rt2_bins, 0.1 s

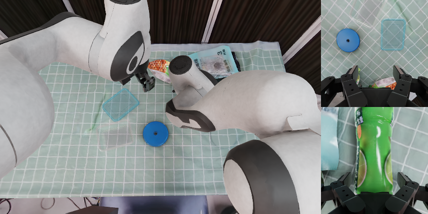R 554 -125 24, 9 -23 -97, -91 -42 2, 85. L 511 78 248, -1 0 -100, 67 74 0, 65. Camera 192 -10 842, 37 1 -93, 8 -100 2

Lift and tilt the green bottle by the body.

0 128 128 128 128 128 128 0 128 128 128 128 128 128 61
